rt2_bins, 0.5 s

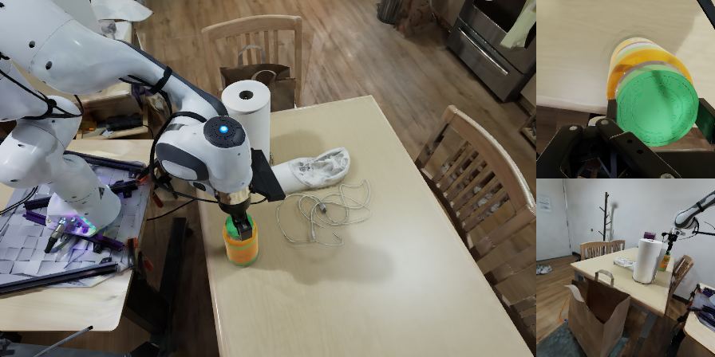R 470 -146 178, -1 0 -100, 40 -92 0, 69. Camera 551 -534 938, -1 57 -82, 100 0 -1

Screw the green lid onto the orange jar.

0 128 128 128 127 128 101 172
